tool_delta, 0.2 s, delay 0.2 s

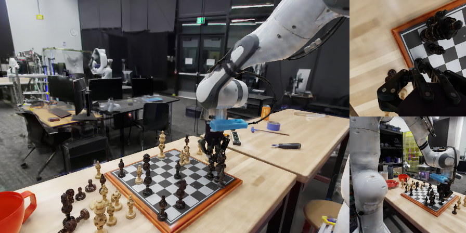R 172 354 695, 5 99 -13, -94 0 -33, 21. Camera 420, 1 25 97, 100 -4 0

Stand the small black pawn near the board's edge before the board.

R521489399499501505479
